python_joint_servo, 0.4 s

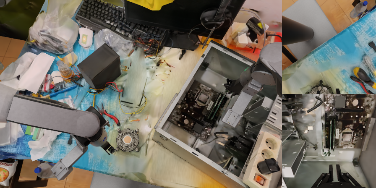R joints 116 49 -130 -85 -6 -37 61, 492 -305 198, 16 -6 -99, 35 94 1, 7. L joints -101 39 122 -125 26 -34 -56, 236 95 105, -3 -5 -100, 55 83 -6, 35. Camera 163 -45 883, 35 7 -93, 20 -98 0
right.servo_j([2.029, 0.848, -2.272, -1.476, -0.096, -0.644, 1.064])
right.gripper.move(0.007)
left.servo_j([-1.758, 0.673, 2.137, -2.182, 0.462, -0.592, -0.976])
left.gripper.move(0.035)

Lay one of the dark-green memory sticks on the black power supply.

right.servo_j([2.024, 0.848, -2.273, -1.475, -0.099, -0.642, 1.060])
right.gripper.move(0.006)
left.servo_j([-1.772, 0.701, 2.138, -2.191, 0.462, -0.608, -0.971])
left.gripper.move(0.036)
